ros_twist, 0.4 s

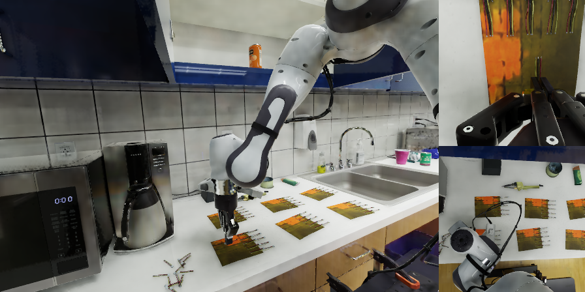R 441 261 40, -3 0 -100, -100 9 3, 5. Camera -46 487 424, 91 -39 -13, -40 -91 -5

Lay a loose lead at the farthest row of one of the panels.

twist: {linear: {x: 0.011, y: -0.144, z: -0.001}, angular: {x: 0.00, y: 0.00, z: 0.00}}
gripper: {position: 0.000}
